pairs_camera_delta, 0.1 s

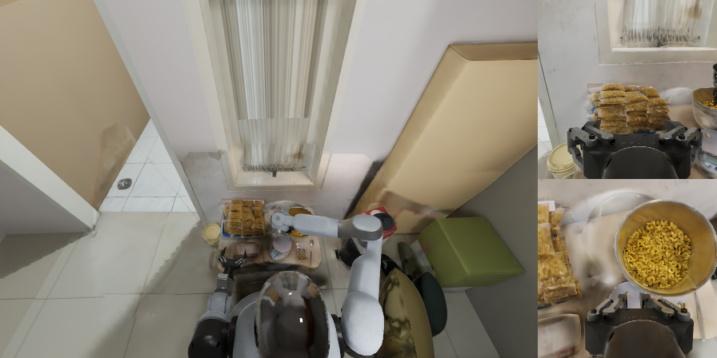R 83 299 1272, 9 38 92, 97 17 -17, 20. L -171 358 1174, 11 -54 83, 99 9 -7, 102. Camera 1312, -2 -64 -77

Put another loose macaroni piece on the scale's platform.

R: position x=+26 y=-29 z=+0 rotation rx=-1.5 ry=+0.5 rz=+2.2 grip=+2
